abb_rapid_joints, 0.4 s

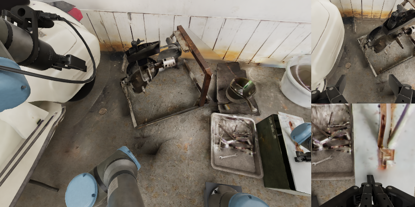R joints -129 -95 -133 -44 90 -33, 222 -635 221, 0 0 -100, -11 -99 0, 1. L joints -46 -53 -110 -85 72 41, 372 340 617, 49 2 -87, 0 -100 -2, 88. Camera 73 0 939, 49 10 -87, 11 -99 -5
T_ROB_R: MoveAbsJ [-129.3,-94.9,-132.8,-43.8,89.8,-32.9], vmax, fine, tool0;
T_ROB_R: g_MoveTo 0.7;
T_ROB_L: MoveAbsJ [-45.5,-53.2,-109.7,-85.3,72.1,40.7], vmax, fine, tool0;
T_ROB_L: g_MoveTo 87.6;

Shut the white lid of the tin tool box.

T_ROB_R: MoveAbsJ [-129.1,-96.1,-133.7,-41.8,89.9,-32.7], vmax, fine, tool0;
T_ROB_R: g_MoveTo 0.3;
